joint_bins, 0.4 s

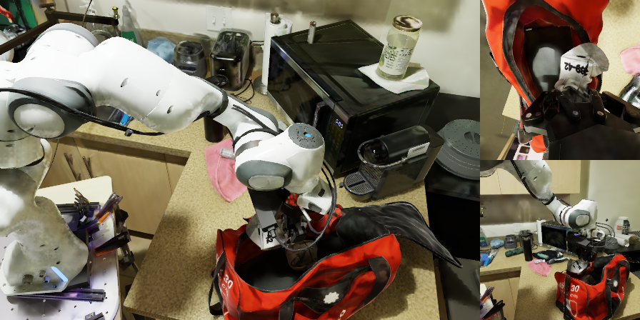R joints -19 21 5 -113 -1 134 -12, 589 -149 201, -2 2 -100, 2 100 2, 55. Camera 319 -641 1059, 19 65 -73, 96 -28 0

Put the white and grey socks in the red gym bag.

129 146 127 127 127 146 131 43
